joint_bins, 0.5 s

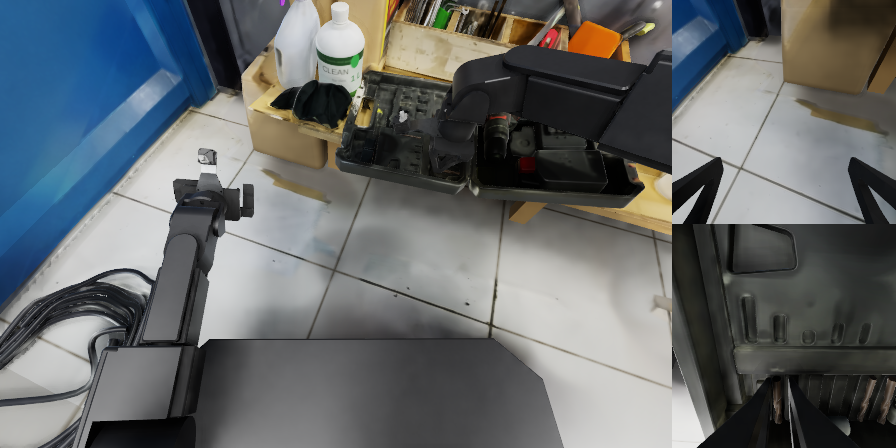R joints -68 30 87 -65 -62 40 69, 615 -178 21, 0 0 -100, 98 -20 0, 13. L joints 6 -8 0 86 -1 -1 -34, 607 268 -38, 84 9 -53, 1 -99 -15, 99. Torso joints 320. Base. Camera 220 26 478, 50 0 -87, 0 -100 0

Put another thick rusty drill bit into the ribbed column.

120 128 134 130 119 130 132 32 128 128 128 128 128 128 128 252 128 128 128 128
